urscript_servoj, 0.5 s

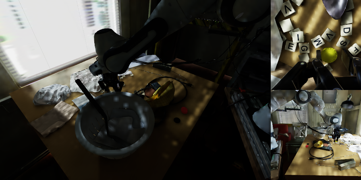R joints -5 59 2 -72 -3 131 -93, 736 -37 13, -2 0 -100, -100 -5 2, 43. Camera 479 472 530, 18 -73 -65, -97 -25 1
servoj([-0.0793, 1.0311, 0.0375, -1.2650, -0.0574, 2.2894, -1.6261])
rq_move(131)

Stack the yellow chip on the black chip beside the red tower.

servoj([-0.0780, 1.0370, 0.0366, -1.2577, -0.0586, 2.2993, -1.6256])
